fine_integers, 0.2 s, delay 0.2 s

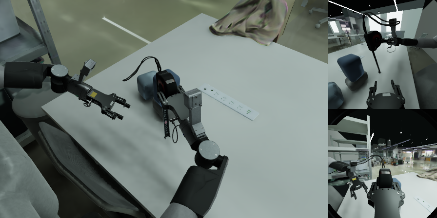R 538 14 276, 33 93 18, 94 -33 -2, 42. L 436 143 145, 40 -85 -34, -90 -43 0, 55. Camera 81 -425 853, 48 48 -73, 70 -71 0
53776,1366,27629,-13065,-9005,-15386,4190,43610,14308,14534,18297,-11561,12826,5463

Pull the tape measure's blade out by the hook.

52632,-3307,27128,-15575,-10964,-13791,0,43625,14287,14509,18290,-11567,12824,5528
